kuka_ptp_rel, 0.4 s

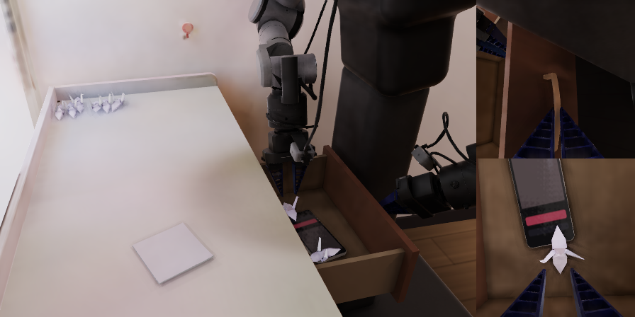R joints -32 -26 73 -104 -29 68 -100, 166 24 -81, 0 34 -94, 100 -1 -1, 33. L joints 51 30 -25 -91 -32 -31 133, 7 147 -70, 55 -57 -61, -74 0 -67, 9. Camera 478 771 516, -21 -82 -53, -97 24 0

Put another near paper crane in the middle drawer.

R: PTP_REL {A1 -2.50, A2 -2.64, A3 -7.35, A4 -17.41, A5 -5.33, A6 16.37, A7 3.55}
L: GRIP(0.0)
